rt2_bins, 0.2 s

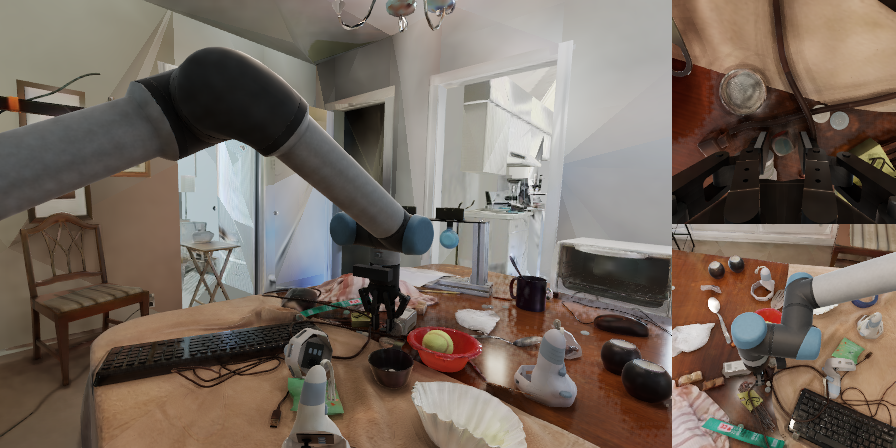R 813 112 32, 0 0 -100, -25 97 0, 28. Camera 187 -405 354, 67 74 -9, 74 -67 2

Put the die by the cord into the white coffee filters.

0 128 128 127 128 128 128 173
